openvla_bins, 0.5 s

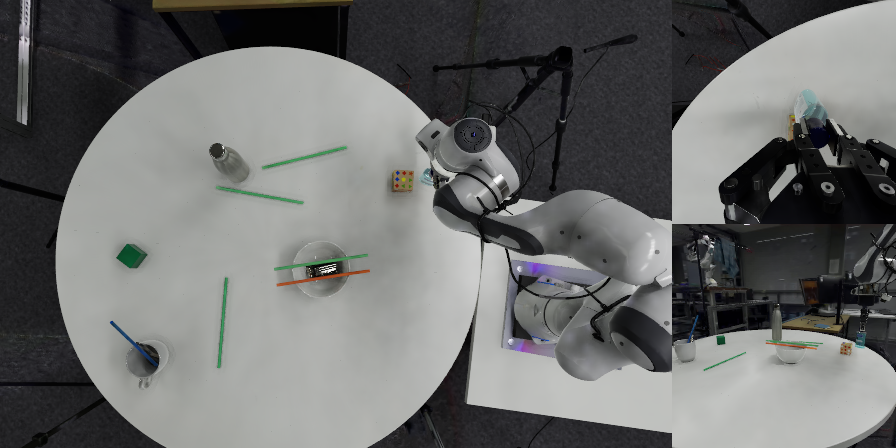R 254 -131 1255, 0 9 100, -3 100 -9, 24. Camera 1389, 0 -9 -100

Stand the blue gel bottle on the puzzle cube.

85 125 129 128 128 128 0
